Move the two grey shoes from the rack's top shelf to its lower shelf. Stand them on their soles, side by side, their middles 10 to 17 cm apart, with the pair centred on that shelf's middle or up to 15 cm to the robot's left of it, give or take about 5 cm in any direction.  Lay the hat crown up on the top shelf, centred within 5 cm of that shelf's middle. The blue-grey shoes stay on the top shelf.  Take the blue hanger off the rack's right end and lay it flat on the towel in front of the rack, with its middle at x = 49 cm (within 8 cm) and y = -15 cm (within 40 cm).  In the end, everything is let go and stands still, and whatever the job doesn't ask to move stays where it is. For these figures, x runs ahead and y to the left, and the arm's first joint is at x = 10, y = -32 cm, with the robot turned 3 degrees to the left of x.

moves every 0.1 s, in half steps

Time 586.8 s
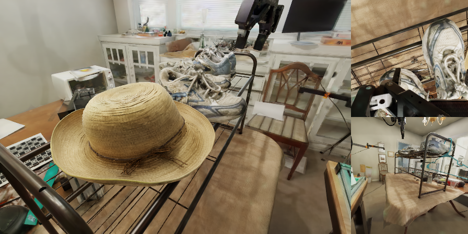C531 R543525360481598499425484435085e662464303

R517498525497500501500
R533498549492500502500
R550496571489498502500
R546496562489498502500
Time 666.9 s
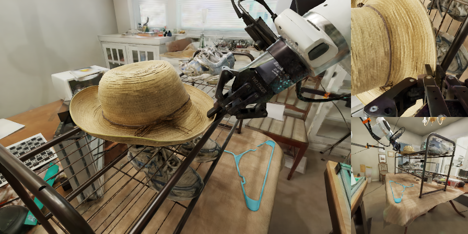C531 R519551330433572515571569486007e667466324

R554498541
R552498542
R555498556
R543496541
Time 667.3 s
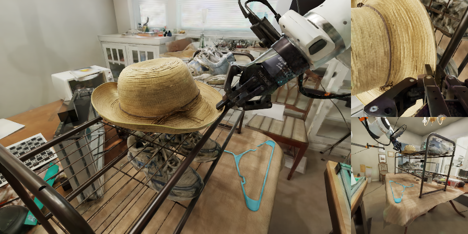C531 R525551340433573515572568486007e675469328

R544496542
R547496546
R550498553
R541496540
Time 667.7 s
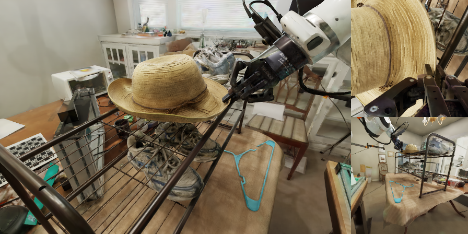C531 R531552350434573515572568486007e682472331

R536506530
R529514518
R525520516
R519520514
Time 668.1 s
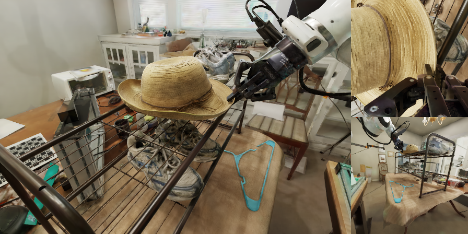C531 R535554354434574514573567486007e685475333

R515514514
R511508512501498503493
R510506511
R508504510
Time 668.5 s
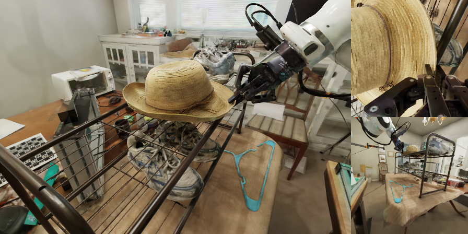C531 R537557357435575514573566485007e686475333

R510506511
R508506510
R506504506
Re507506507
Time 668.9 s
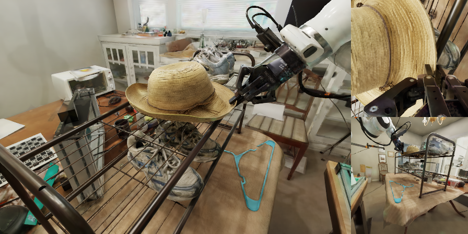C531 R538558358435575514573566485007e686475333

Re507506507
R499496497
R497494493
R495492492
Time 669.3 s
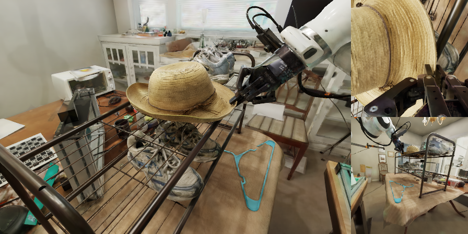C531 R539558359435574514573567487007e687475334

R497494493
R497494493
R497496493
R499498494
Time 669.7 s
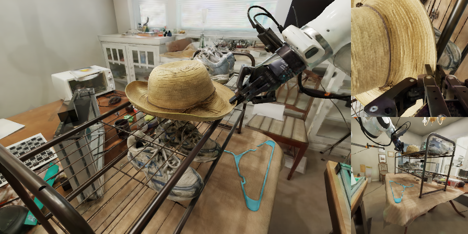C531 R538558358434573514572568486007e687476334

hold
hold
hold
hold
R500500500500500500521
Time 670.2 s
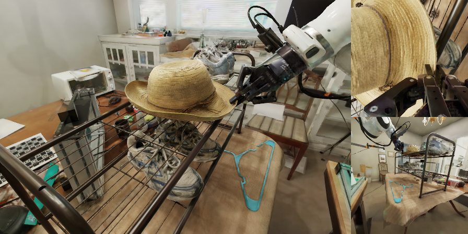C531 R538558358433573513572568486007e687476334

R502498501500500500521
R502498501500500500520
R504498500501500498511
R525476497
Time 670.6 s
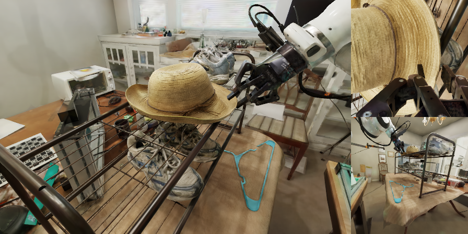C531 R538556358433573513571569486028e689478335

R548456492e598572510
R572430487500500496540e639610508
R591412479499498497540
R576430477498496499540
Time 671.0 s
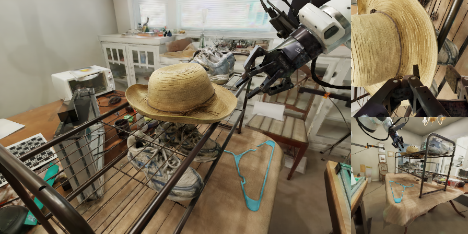C531 R545547358433573515572568485044e701487336

R556460479498494499540
R537490486499496497537
R524508492502498494528
R517512496503498492519
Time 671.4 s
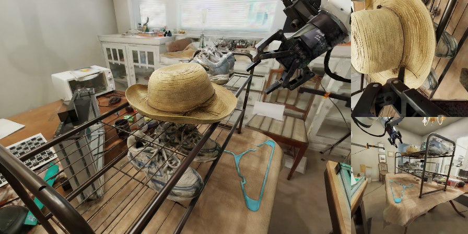C531 R549542355431572512570570485079e710497337

R515514502503500492510
R511508505503500495500
R508506505
R505504503
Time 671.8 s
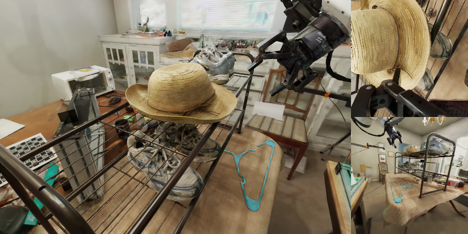C531 R551544355433573513572568486084e711496335

hold
hold
hold
hold
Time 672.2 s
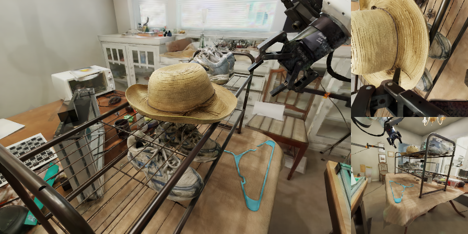C531 R551544355433573513572568487084e711496335

hold
hold
hold
hold
